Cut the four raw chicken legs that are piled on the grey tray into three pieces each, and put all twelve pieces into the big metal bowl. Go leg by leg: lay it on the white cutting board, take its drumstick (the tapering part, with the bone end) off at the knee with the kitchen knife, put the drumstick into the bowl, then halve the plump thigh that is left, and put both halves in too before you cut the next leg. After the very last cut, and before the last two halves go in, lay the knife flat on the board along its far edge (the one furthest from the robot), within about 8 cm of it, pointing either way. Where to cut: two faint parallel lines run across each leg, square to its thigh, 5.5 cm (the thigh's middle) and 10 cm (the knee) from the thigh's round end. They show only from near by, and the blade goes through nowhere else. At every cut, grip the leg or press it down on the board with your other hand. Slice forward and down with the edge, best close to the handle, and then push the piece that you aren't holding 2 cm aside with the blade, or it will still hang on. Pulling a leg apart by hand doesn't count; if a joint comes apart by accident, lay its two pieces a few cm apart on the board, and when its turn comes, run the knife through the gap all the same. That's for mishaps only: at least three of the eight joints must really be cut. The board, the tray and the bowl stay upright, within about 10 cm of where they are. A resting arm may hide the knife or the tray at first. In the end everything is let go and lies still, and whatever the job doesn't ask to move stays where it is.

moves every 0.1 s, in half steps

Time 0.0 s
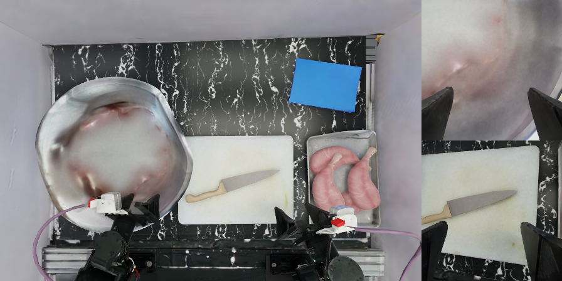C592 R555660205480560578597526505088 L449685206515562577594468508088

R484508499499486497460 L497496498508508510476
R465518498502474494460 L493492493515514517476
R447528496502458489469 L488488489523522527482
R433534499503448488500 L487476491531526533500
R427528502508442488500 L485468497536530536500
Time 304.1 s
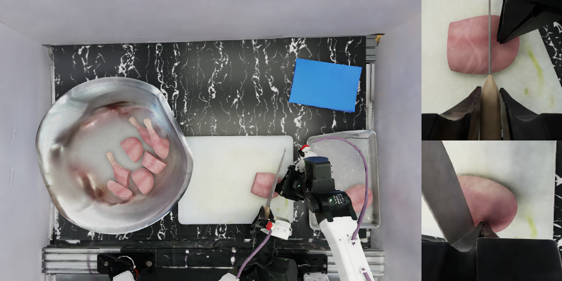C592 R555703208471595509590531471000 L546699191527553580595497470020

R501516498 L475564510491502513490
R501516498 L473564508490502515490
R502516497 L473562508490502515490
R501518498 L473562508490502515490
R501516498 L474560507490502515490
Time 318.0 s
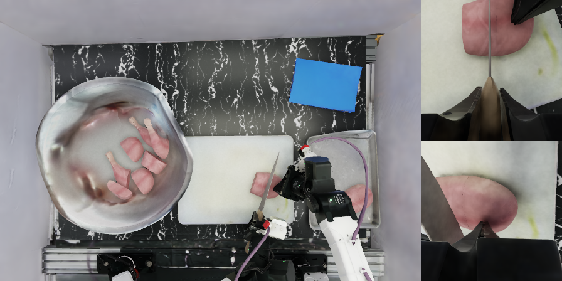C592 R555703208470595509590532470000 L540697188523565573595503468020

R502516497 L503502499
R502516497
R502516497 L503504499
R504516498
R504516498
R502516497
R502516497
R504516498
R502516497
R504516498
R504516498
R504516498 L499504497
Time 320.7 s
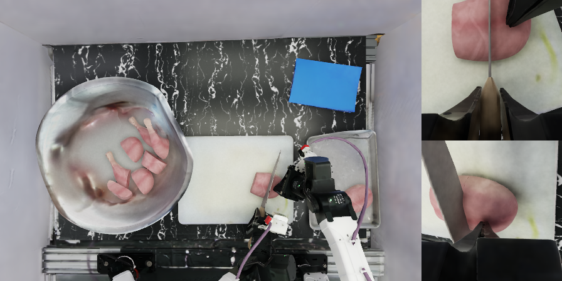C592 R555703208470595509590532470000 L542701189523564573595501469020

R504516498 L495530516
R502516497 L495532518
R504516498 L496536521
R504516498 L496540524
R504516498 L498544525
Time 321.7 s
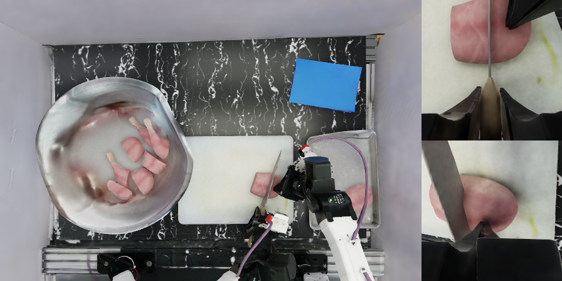C592 R555703208470595509590532470000 L542702190523564573595502468020

R502516497 L496542524
R502516497 L497542522
R504516498 L497542522
R504516498 L496542521
R502516497 L496542521
R502516497 L496542521
R502516497 L496542521
R504516498 L496542521
R504516498 L496542521
R504516498 L500500500500500500490
R502516497
R504516498
R504516498
R502516497 L494506494497500501490
R502516497 L490510486492498502490
R502516497 L492516494492498502490
R502516497 L493520500493500503490
R502516497 L493520500493500503490
R504516498 L494524506493500503490
R502516497 L496528509493500503490
R504516498 L496532514493500503490
R504516498 L496534517493500503490
R502516497 L498538521493500503490
R502516497 L498540525493500503490
R504516498 L498540525493500503490
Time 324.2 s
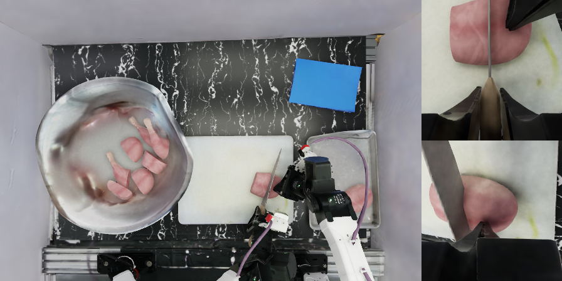C592 R555703208470595509590532470000 L543702190523564573595502469020

R504516498 L497538522493500503490
R504516498 L496538521493500503490
R502516497 L497536519493500503490
R502516497 L497536519494500501490
R502516497 L497536519494500501490
R504516498 L497536519494500501490
R504516498 L495536518494500501490
R502516497 L496534517493500500490
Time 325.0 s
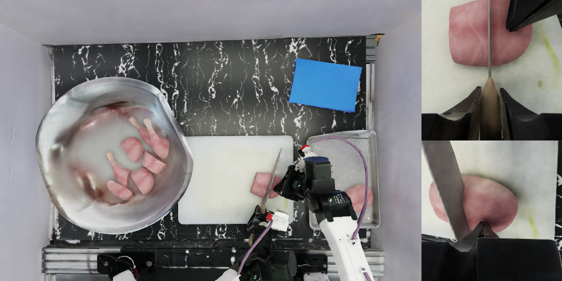C592 R555703208470595509590532470000 L543703191523564573595502468020

R502516497 L496534517493500500490
R502516497 L496532517493500500490
R502516497 L496532517494500501490
R502516497 L496532517
R502516497 L497532515
R502516497 L497530515
R502516497 L497530515
R502516497 L496530514
R502516497 L496530514
R502516497 L496528514
R502516497 L496530514
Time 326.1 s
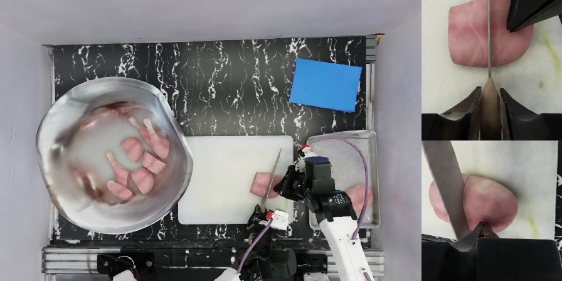C592 R555703208470595509590532470000 L543703192523564573595502468020

R502516497 L496528514
R502516497 L496528514
R502516497 L496528514
R502516497 L496528514
R502516497 L496528514
R502516497 L496528514
R502516497 L496528514
R502516497 L496528514
R502516497 L496526514
R502516497 L497528512
R502516497 L493518503494500501490
R502516497 L491510492492500502490
R502516497 L489502483491498503490
R502516497 L489496473489498502490
R502516497 L491502482489498502490
R502516497 L491508489491500503490
R502516497 L491508489492500504490
R502516497 L492512494492500504490
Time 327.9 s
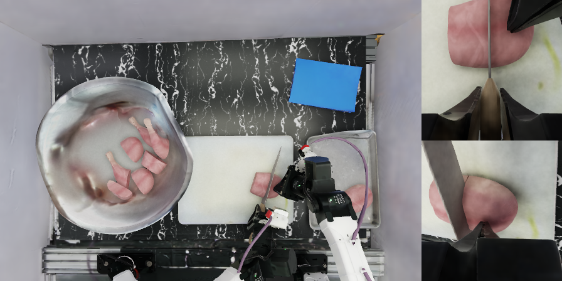C592 R555703208470595509590532470000 L543703192523566572595501469020

R502516497 L491516499492500504490
R502516497 L493518503493500503490
R502516497 L494522506493500503490
R502516497 L495526511493500503490
R502516497 L496528514493500503490
R502516497 L497528512493500503490
R502516497 L497528512493500503490
R502516497 L497526512493500503490
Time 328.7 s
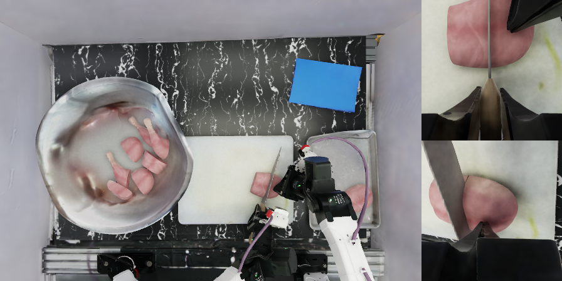C592 R555703208470595509590532470000 L543704192522566572595502469020

R502516497 L495526511493500503490
R502516497 L495524511494500501490
R502516497 L495524511494500501490
R502516497 L495524511
R502516497 L495524511
R502516497 L495522511
R502516497 L495522511
R502516497 L495522511
R502516497 L495522511
R502516497 L496522509
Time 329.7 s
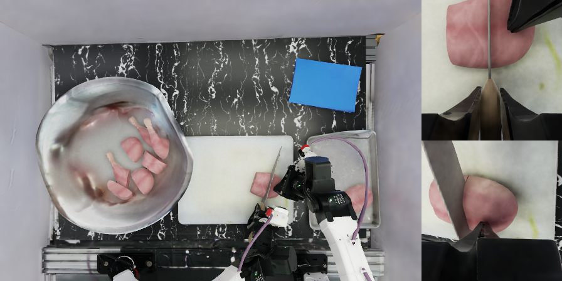C592 R555703208470595509590532470000 L543704192522567571595501469020

R504516498 L496522509
R502516497 L496520509
R502516497 L496520509
R502516497 L496518509
R502516497 L494518508
R502516497 L494518508
R502516497 L494518508
R502516497 L494518508
R502516497 L494516508
R502516497 L496516507
R502516497 L494516508
R502516497 L494516508
R502516497 L496514507
R502516497 L496514507
R502516497 L496514507
R502516497 L494512506
R502516497 L494512506
R502516497 L494512506
R502516497 L495512504
R502516497 L494512506
R502516497 L495510504
R502516497 L495510504
R502516497 L495510504
R502516497 L495510504
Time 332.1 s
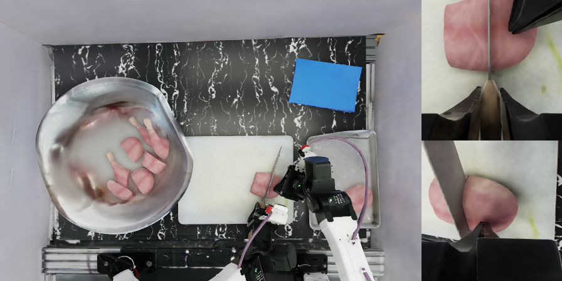C592 R555703208470595509590532470000 L543706193523568570595501469020

R502516497 L495510504
R502516497 L493508503
R502516497 L493508503
R502516497 L491498503491500503490
R502516497 L487488506483500508490
R502516497 L478486507483500508490
R502516497 L471486507487500506490
R502516497 L466486501494500506490
R502516497 L458484494499500509490
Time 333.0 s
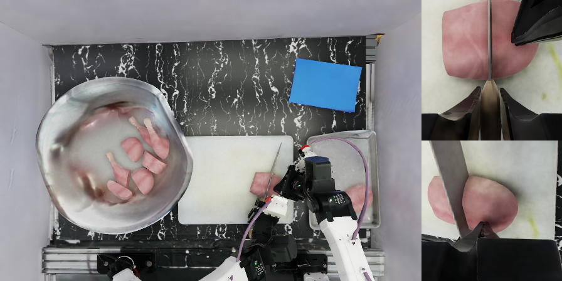C592 R555703208470595509590532470000 L544706196524572565595497468020

R502516497 L451484494499500509490
R502516497 L447484494499500512490
R502516497 L444484494498500513490
R502516497 L446484495513498513490
R502516497 L446484495525498509490
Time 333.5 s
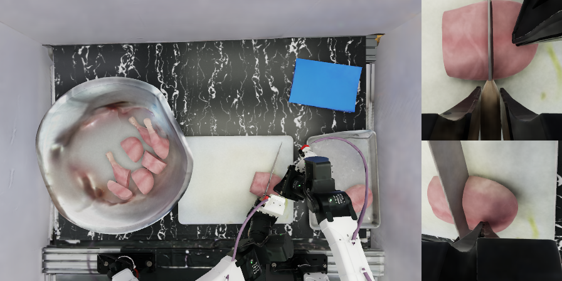C592 R555703208470595509590532470000 L543706196528571564594492467020

R502516497 L447484496539496507490
R502516497 L449482497548494508490
R502516497 L452480500555492508490
R502516497 L452478500555492508490
R502516497 L451478501556490506490
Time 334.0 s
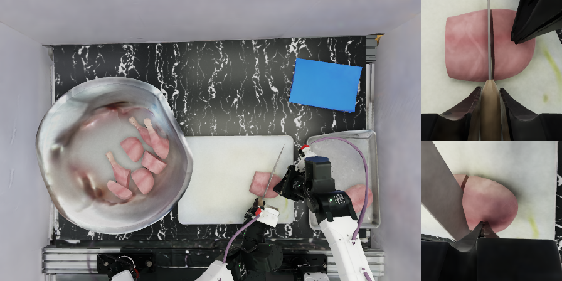C592 R555703208470595509590532470000 L543706196535552578593490465020

R502516497 L453478502556488506490
R502516497 L453478502557488509490
R502516497 L454478501554486509490
R502516497 L461480501541486510490
R502516497 L469484499527488510490
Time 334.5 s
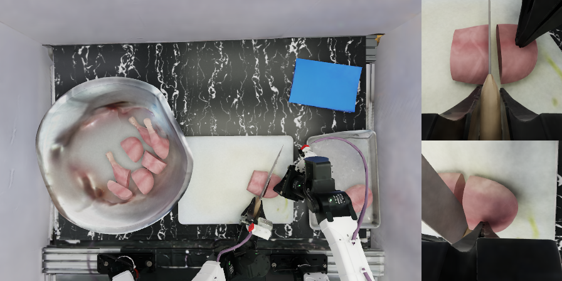C592 R555703208470595509590532470000 L540705196536529589593495464020

R502516497 L472486498517488511490
R502518497 L473488497511488509490
R502516497 L476490493509490508490
R502516497 L478490493507490507490
R504516498 L481492492506492506490
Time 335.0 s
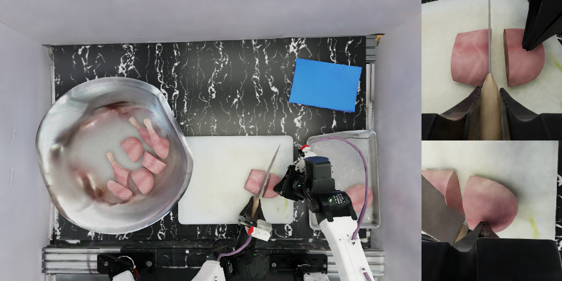C592 R555703208470595509590532470000 L538704197532525591594500467020

R504516498 L487494491503496507490
R502516497 L491494492
R502516497 L494494494
R502516497 L497494493
R504516498 L499494494
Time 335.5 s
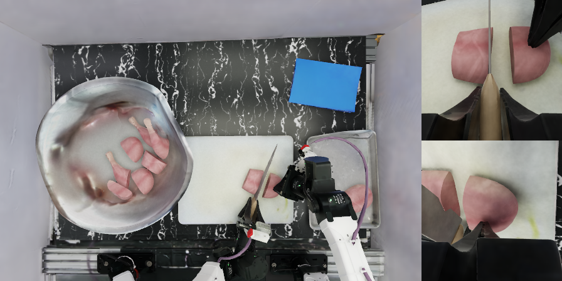C592 R555703208470595509590532470000 L537704196530524592595503469020

R504516498 L499494497
R504516498 L503492499
R504516498 L504492501
R502516497 L506492502
R502516497 L506492502499500494490
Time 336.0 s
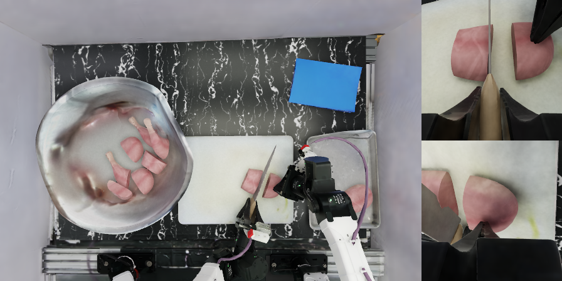C592 R555703208470595509590532470000 L536705196529526592595505469020

R502516497 L509492501500500493490
R504506498 L512470493500500493490
R504494498 L517448485500500493490
R504488498 L509426468500500493490
R502484497 L505406456501500491490
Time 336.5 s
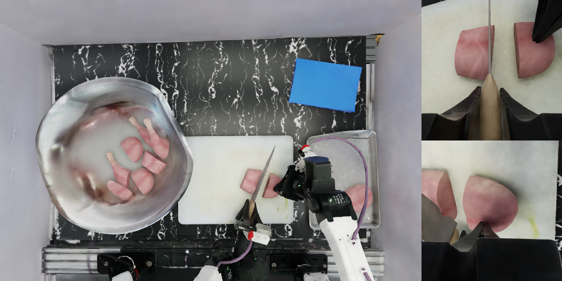C592 R555703208470595509590532470000 L534701194529528592595507468020

R504478498 L503394445502500489490
R502478497 L507416457503498488490
R502478497 L493440452502496489490
R504480498 L483458446503496492490
R503480499 L473464429502496494490
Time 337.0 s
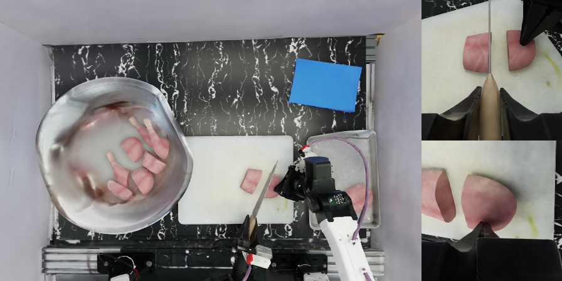C592 R555703207471595509590531469000 L532689185530526592594505467020

R503480499 L476466439502496494490
R502482501507500490540 L463476440496498495490
R499486502514500483540 L448492449491500499490
R500488500519502479540 L429502444488502504490
R497488501518502481540 L443502455491500503490
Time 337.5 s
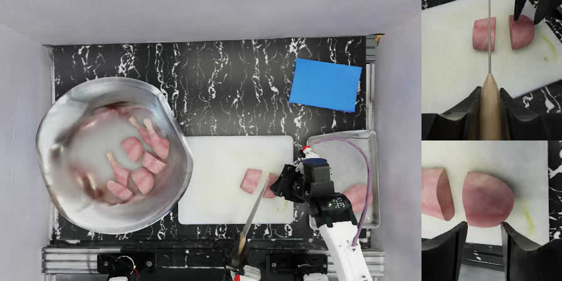C592 R556700208478597512592525471047 L524685173532530590594504465020

R502496501518504481540 L445504452489504502490
R506504502520506477529 L439514455487506506490
R504510501522506474506 L424524452482508509490
R503506502520506480500 L441518459484508506490
R503500509523506479500 L446518455481510507490
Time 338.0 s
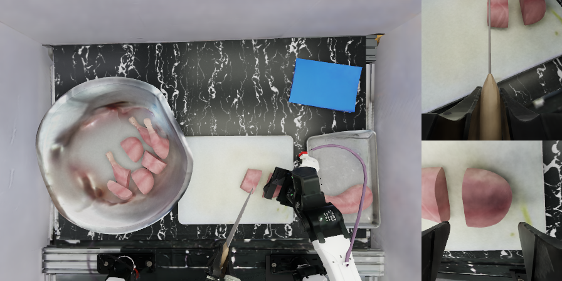C592 R556700207490597521595516472082 L511684166535537586592504461020

R507502512524508478500 L441524451480512508490
R506504509525508473500 L428530445478514512490
R503502507522506478500 L442526454481512511490
R508500510523506479500 L442522454479510510490
R509502511523508479500 L438526452478510512490
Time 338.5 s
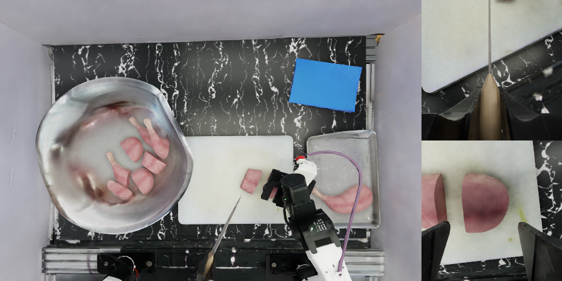C592 R556700207503595530596506472082 L500685159539547579589502455020

R509502508525508476500 L424532445478514514490
R506500509522506481500 L437528454481512514490
R505514511518506488500 L436526455481510514490
R509526511514506493500 L433528453480510516490
R506534509511506495500 L431530452482510517490
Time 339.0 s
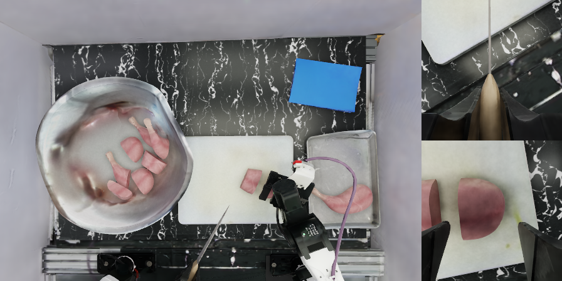C592 R557701207511593536596500471082 L487687151543557570585500448020

R504540508509504497500 L437528458483508515490
R501544510508502498500 L449524469487504513490
R499548509508502498500 L467522481491502513490
R500550507 L480520487495502511490
R499540509506502499500 L491516492499500509490
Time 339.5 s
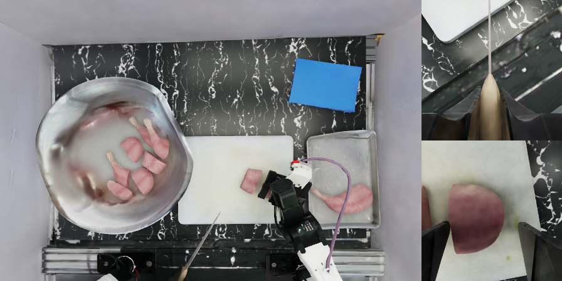C592 R557708207512592537596500470082 L480689146543563565583499445020

R499532509506502499500 L496514492500500507490
R499524509506502499500 L497512493500500507490
R499520504 L499512494500500507490
R502518501504502498460 L499510494500500507490
R502516501504502498460 L501508496
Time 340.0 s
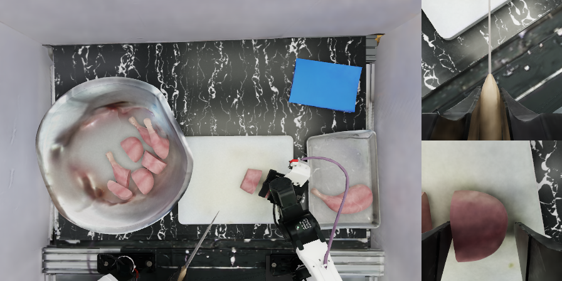C592 R557709208511592539595501470063 L479690146541564565584501445020

R503516499504502498460 L502504497
R504516498502502497460
R504516498502502497460 L503496499
R504516498501502498460 L503496499
R501494498504498501490 L503496499
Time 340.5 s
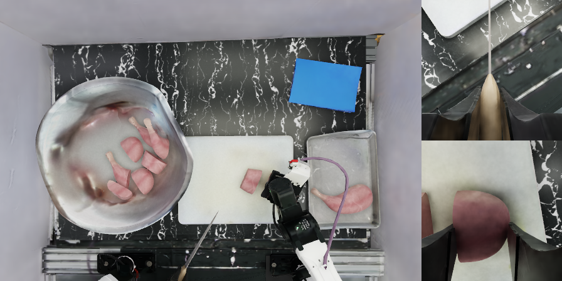C592 R556709209512591539595501470054 L479691146541564565584503445020

R500472500507492504490 L503496499
R491444503510486507490 L503496499
R479418506514480512490 L503496499
R468402508516476513490 L503496499
R445404521519476515490 L503496499
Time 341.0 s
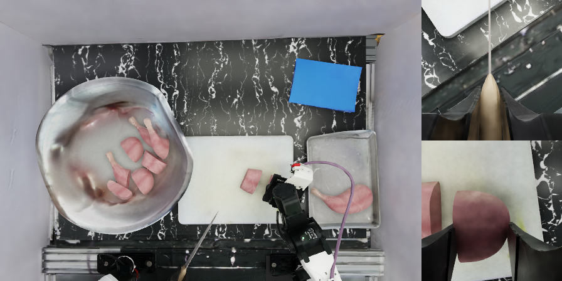C592 R555702208507589544597505475054 L479691146541564565584503445020

R424416531518474517490 L503496499
R407432532516474515490 L503496499
R427450524511478512490
R427456526511482512490
R422458530511482512490
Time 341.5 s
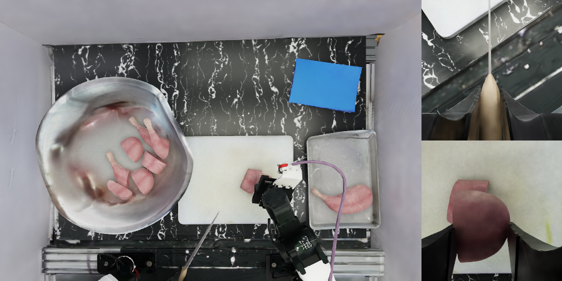C592 R543694212497586551599511488054 L479690146541564565584502445020

R406452536514480514490
R419452535514484514490
R418450537515486517490
R415448542517486518490
R399442548519482522490
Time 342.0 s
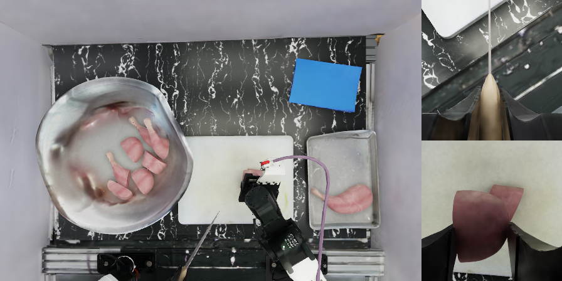C592 R531690216489584553599514498054 L479690146541564565584502445020

R411448540518484519490
R410444541517486521490
R409442543520486520490
R394436547521482523490
R410442539517484521490
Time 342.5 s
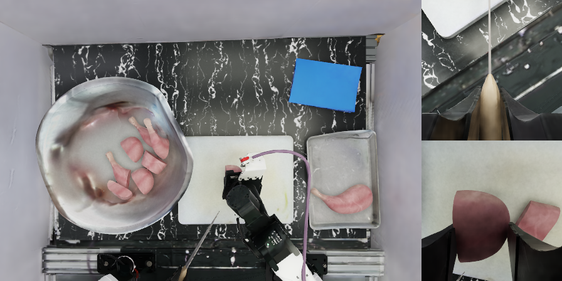C592 R517686220480580556598520507054 L479690146541564565584502445020

R410442539519484522490
R406440541519482522490
R391436545521480523490
R407442539520482520490
R404444540520482520490
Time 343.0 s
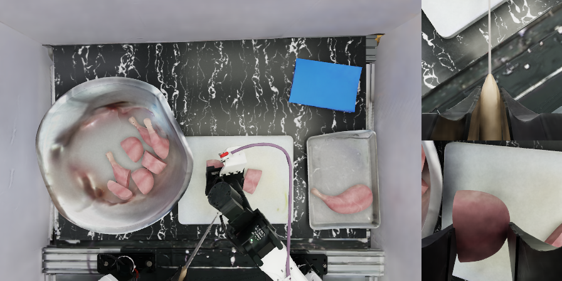C592 R504683225471576558596525515054 L479690146541564565584502445020

R404446540520480520490
R388444546523478523490
R404446537522480522490
R403448534522478522490
R401448537522478522490
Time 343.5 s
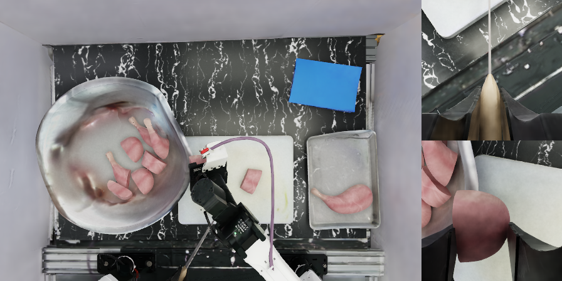C592 R491682229463572559593529523054 L479690146541564565584502445020

R385448546525476524490
R402450539523478523490
R400454535522478522490
R399450536523476523490
R380448543527474525490
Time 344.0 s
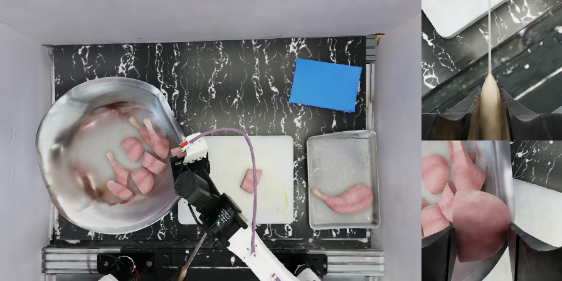C592 R477683235454566560589532533054 L479690146541564565584502445020

R400456532522478522490
R401454530522478522490
R399444534523478523490
R384438541527476528490
R401440533525478524490
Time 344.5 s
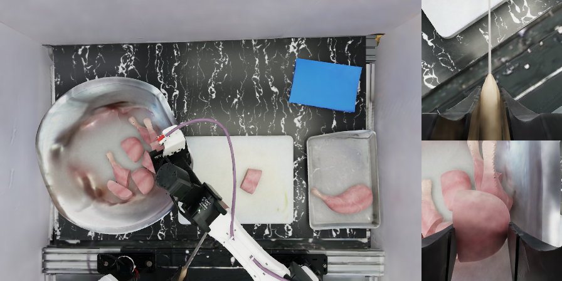C592 R462685240446560559584535542054 L479690146541564565584502445020

R403446527523476523490
R400446527523476523490
R386440535527474525490
R406442526523478523490
R413464519520478520490
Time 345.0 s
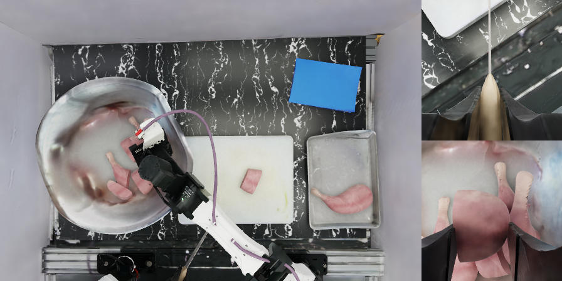C592 R448686245437553557578537551054 L479690146541564565584502445020

R422484516519480518490
R418490522518482519490
R434482516518484517490
R448482509516486515490
R462472503516488515490
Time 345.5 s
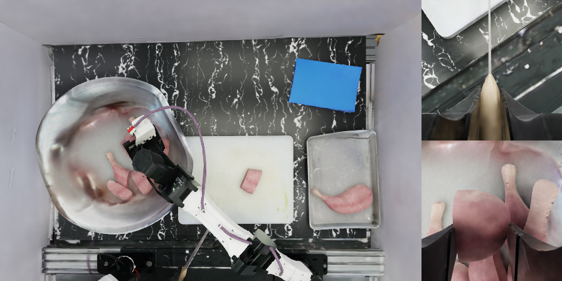C592 R440696247435552555575536555054 L479690146541564565584502445020

R462462506517490518490
R463470509517490518490
R468478505514490514490
R472488503511490512490
R474488500511490512490
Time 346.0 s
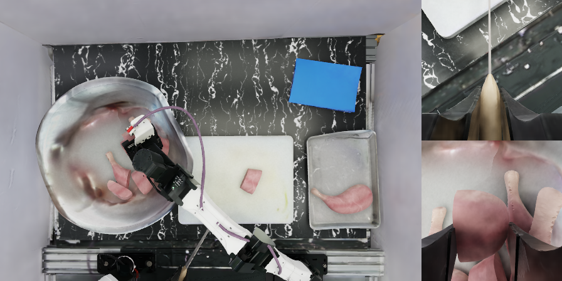C592 R438697248433548556574537556054 L479690146541564565584502445020

R477486499511492512490
R477492499511492509490
R482498498509492508490
R486500500507492507490
R486500500507492507490
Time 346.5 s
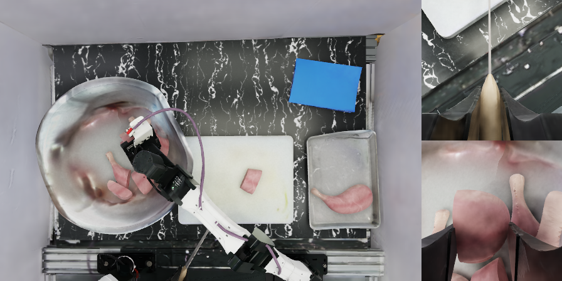C592 R436697248431545557572538558054 L479690146541564565584502445020

R490498501507492504490
R491500499505494503490
R493500500505494503490
R493498500505494503490
R493498500503494502490
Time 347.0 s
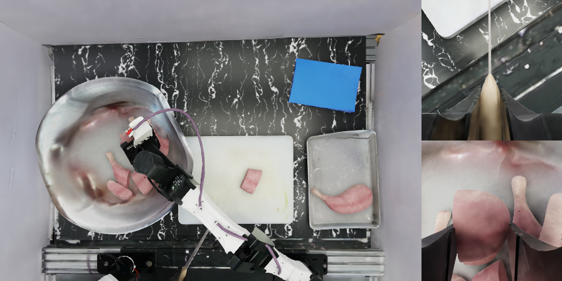C592 R435697248429543556571539559054 L479690146541564565584502445020

R496500499
hold
hold
hold
hold
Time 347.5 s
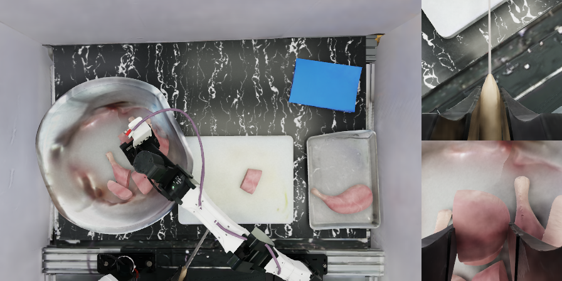C592 R435697248428543555569538561054 L479690146541564565584502445020

hold
R499498502500500500517
R499496502500500500517
R499498502500500500516
R506506502
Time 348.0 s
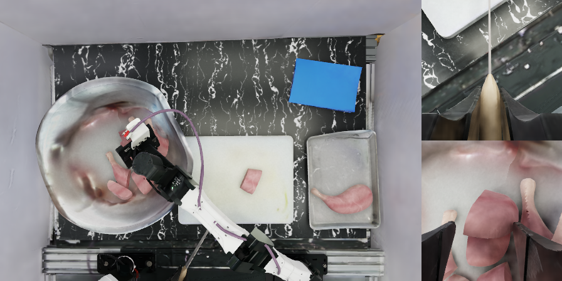C592 R433696247427541554568539562069 L479690146541564565584502445020

R506506502
R506506502
R506506502
R510486499
R515466496
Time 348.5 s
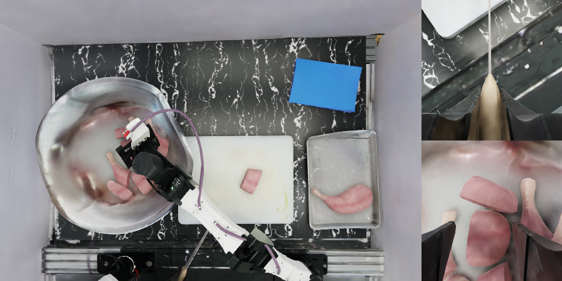C592 R434696247427541554568539562069 L479690146541564565584502445020

R530430484496506495500
R545396472491510492500
R570390463487516487506
R584386460488522489506
R590392461487524494505
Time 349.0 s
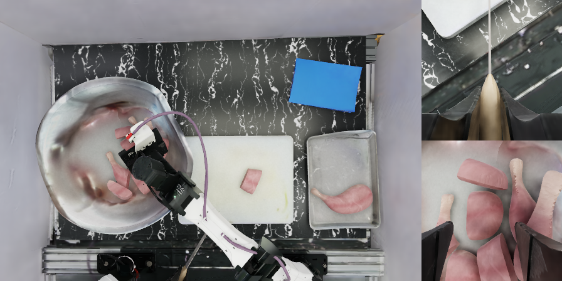C592 R443690242435553554575535556075 L479690146541564565584502445020

R594414464487526494500
R598434469486526496500
R603452472486528493500
R608456475486528493500
R608450478487528494500
